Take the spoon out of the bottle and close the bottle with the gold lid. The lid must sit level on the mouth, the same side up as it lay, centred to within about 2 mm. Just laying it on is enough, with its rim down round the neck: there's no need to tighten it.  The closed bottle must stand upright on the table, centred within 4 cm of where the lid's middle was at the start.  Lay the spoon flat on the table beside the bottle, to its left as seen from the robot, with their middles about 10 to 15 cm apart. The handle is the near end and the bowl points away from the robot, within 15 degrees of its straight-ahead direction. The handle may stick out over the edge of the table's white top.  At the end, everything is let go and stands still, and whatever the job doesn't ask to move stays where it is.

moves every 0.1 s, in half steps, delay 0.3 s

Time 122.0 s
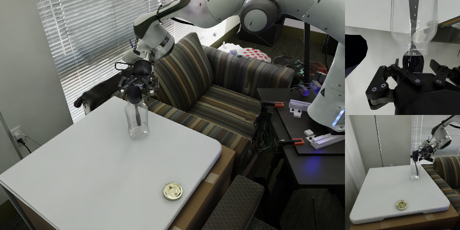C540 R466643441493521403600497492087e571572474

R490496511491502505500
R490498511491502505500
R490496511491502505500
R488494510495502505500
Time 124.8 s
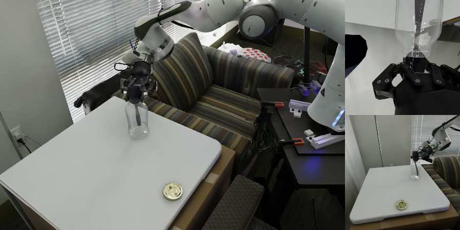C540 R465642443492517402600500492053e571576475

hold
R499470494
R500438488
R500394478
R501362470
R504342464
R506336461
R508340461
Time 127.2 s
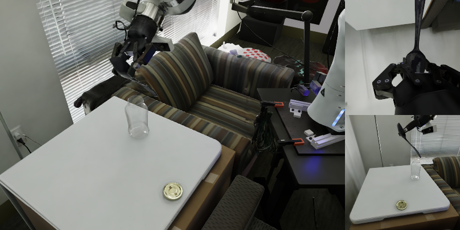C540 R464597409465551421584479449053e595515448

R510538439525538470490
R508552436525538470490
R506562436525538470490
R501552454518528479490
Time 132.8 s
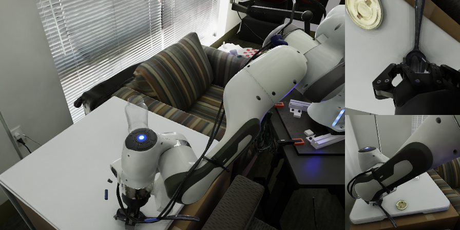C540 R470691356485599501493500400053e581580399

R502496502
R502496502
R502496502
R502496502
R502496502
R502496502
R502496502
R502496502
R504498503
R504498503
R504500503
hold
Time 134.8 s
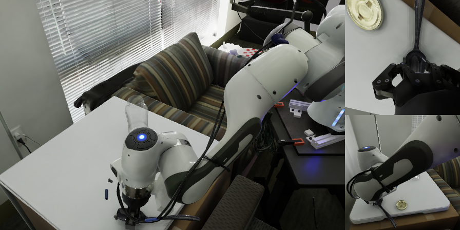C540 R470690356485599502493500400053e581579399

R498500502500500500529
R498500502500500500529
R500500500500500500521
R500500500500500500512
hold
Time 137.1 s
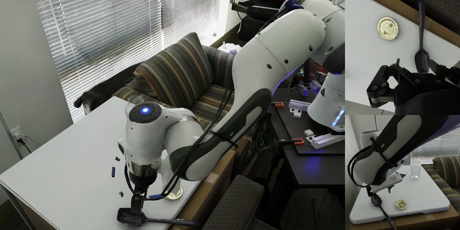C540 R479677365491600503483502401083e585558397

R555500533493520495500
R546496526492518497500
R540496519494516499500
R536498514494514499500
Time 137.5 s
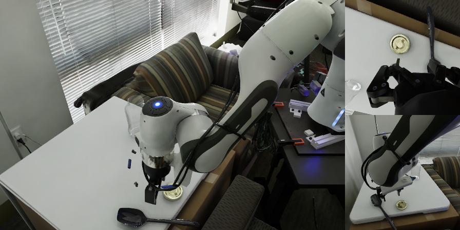C540 R490680373497600504473503404083e588550397

R531500511494514501500
R525500508494512501500
R519500505494512501500
R517500505494510501500
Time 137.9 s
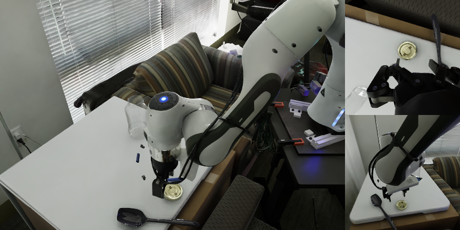C540 R495680378500600503467503406083e589546398

R514498502493510503500
R514498502493510503500
R511498498493510503500
R507498495493508503500
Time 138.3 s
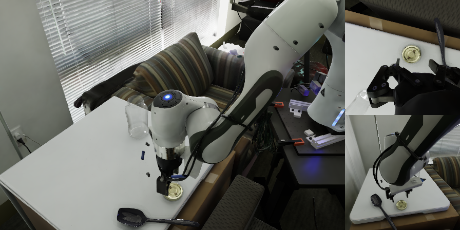C540 R499680380501600503464504407083e590544398

R502498490493506503500
R498498489493506503500
R496498487493506503500
R496498487493506503500
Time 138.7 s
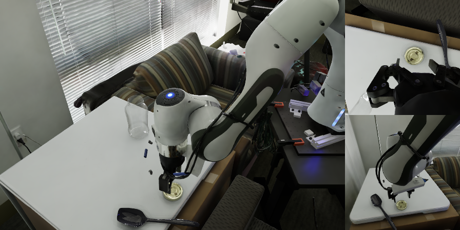C540 R501680382502600503462504407083e591542399

R498500489495504503500
R499500492
R501500496
hold
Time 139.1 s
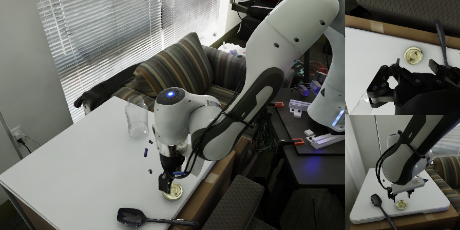C540 R501680381501600501461502408083e591542399

hold
hold
hold
R498518500
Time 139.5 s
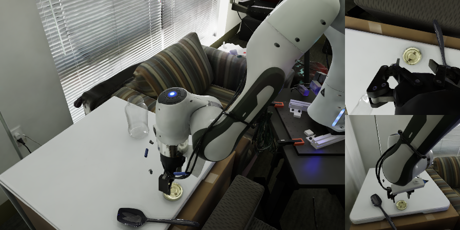C540 R501680380501600500460501408083e591542399

R496534501
R496544501
R491550503
R489550504
R487546504
R484542501
R484538499
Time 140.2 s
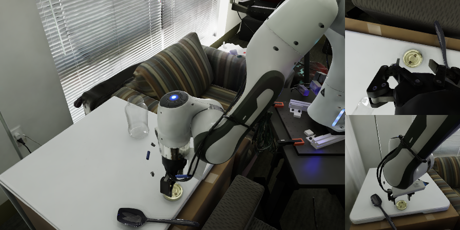C540 R502683380501600500460500409083e590543399

R482538499
R482538499
R480532499
R480528497
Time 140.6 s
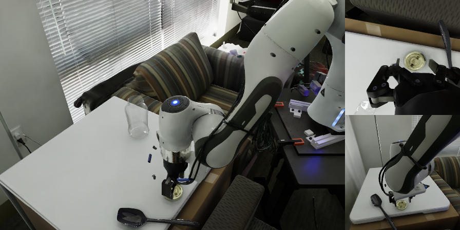C540 R503687381501600500459501409083e589545398

R480522497
R480520497
R480518497
R480518499
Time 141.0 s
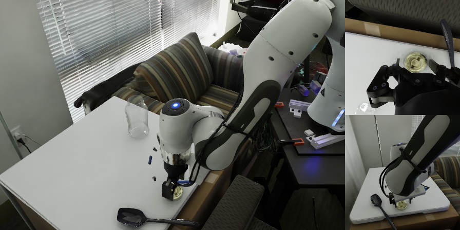C540 R503689381501600501459501409083e589547398

R484518499
R488514500
R494508499
hold
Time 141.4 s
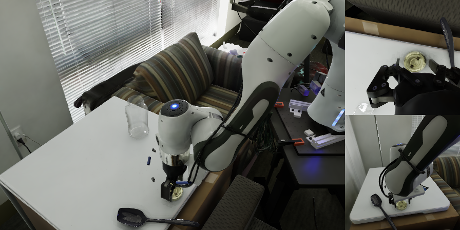C540 R502690381501600500459501409083e588548398

R502498498
R504494499
R504494501
R504496501
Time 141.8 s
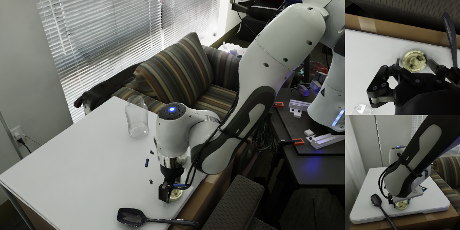C540 R500692381500600501459501409083e587550398

R506496501
R506496501
R506496501
R506496501
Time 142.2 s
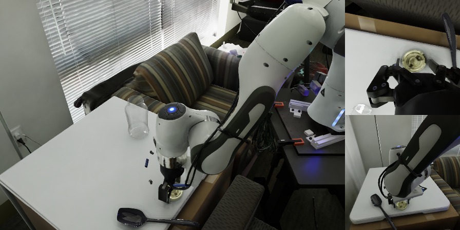C540 R500692380500600500460501408083e587550398

R506496501
R506496501
R504496501
R504496501
R504496501
R502496502
R504496503
R504498503
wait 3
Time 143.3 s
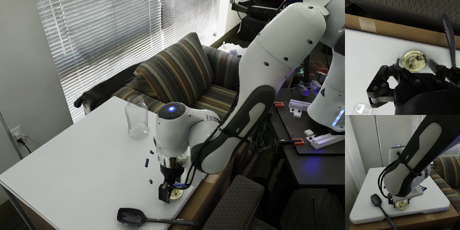C540 R500692380501600500460500408083e587550398

hold
hold
R498500500500500502460
R498500500500500502460
R498500500500500502460
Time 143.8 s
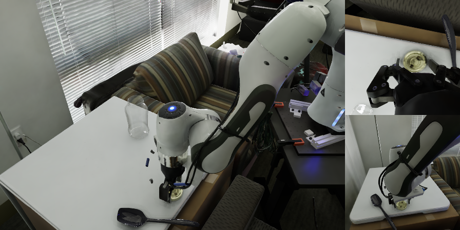C540 R501691381501600500460501408083e587549398

R498500500500500502460
R498502500500500502460
R498502500500500502460
R496502499500500502460
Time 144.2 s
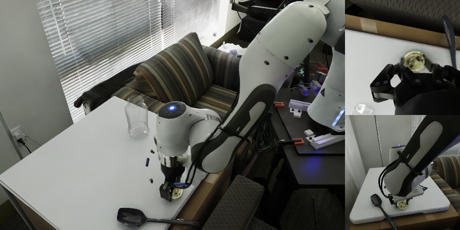C540 R501691381501600500460501408065e587549398

R496500497
hold
hold
hold
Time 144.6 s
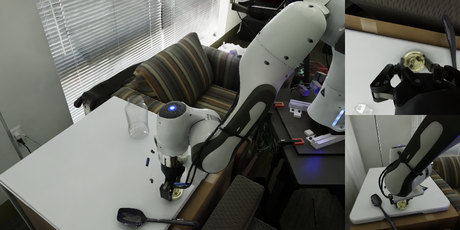C540 R501691381501600500460500408065e587549398

R497458508
R491416517500504500490
R479388545500512500490
R472376574502520498490
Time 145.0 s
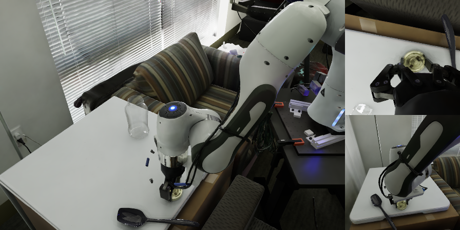C540 R500691380500600500460500408064e588548399

R470380598503526494490
R468392610503530492490
R465400614503532492490
R463406614505532493490
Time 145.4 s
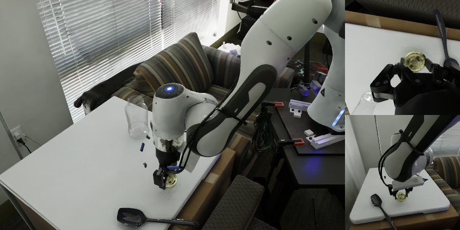C540 R495678385497600498456497410064e589541402

R461406613505532493490
R460406609505532493490
R456404608505532495490
R452402608505534495490
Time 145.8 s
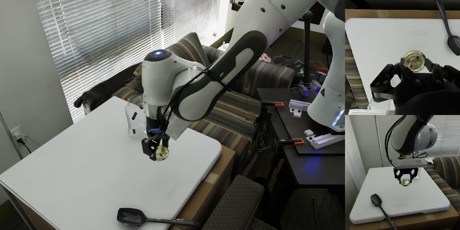C540 R488663401498600498444497418064e590534408

R455414602507530493490
R458428595507526493490
R460440585507522493490
R458458586507518493490
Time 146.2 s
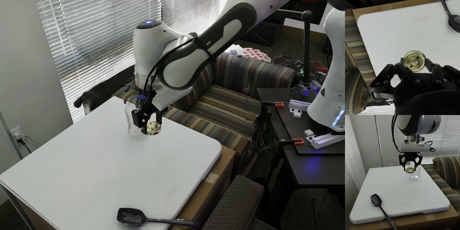C540 R481648419497600497431496428064e589529415

R457470588507516493490
R457480590509512493490
R464492573509510493490
R465502563511506494490
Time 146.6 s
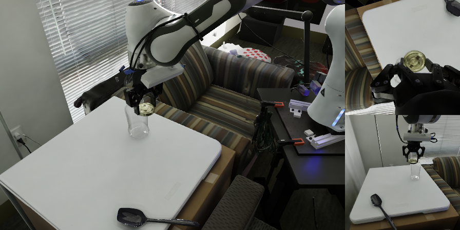C540 R476641428497600496426495433064e588528420

R467510553511502494490
R468512549511500494490
R470512548509500493490
R475510545509500493490
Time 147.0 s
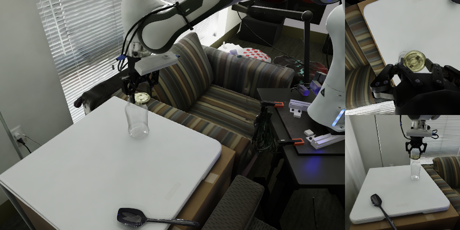C540 R472638439497600496423495437064e585530425

R478510539507500493490
R480508533507498493490
R481508529507498493490
R481508527507498493490
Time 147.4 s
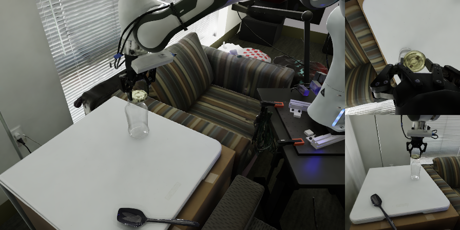C540 R469639444497600497422496438064e582532426

R481508527507498493490
R484508522505498493490
R487508518505498493490
R490508515505498493490
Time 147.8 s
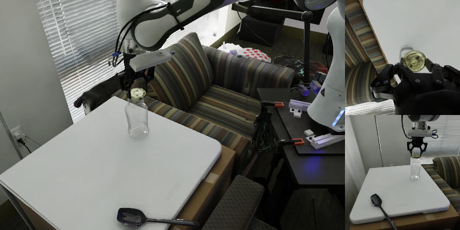C540 R468639446497600498422496437064e581533427

R490506513507498493490
R492506511507498495490
R492506511507498495490
R490504511505500495490
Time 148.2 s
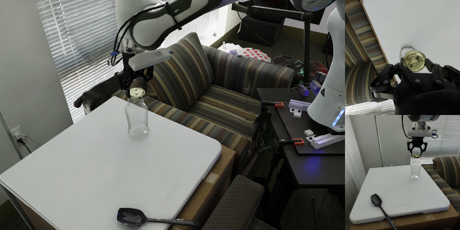C540 R467639447498600497422497437064e580535428

R489500506
R489496502
R492494499
R496494497
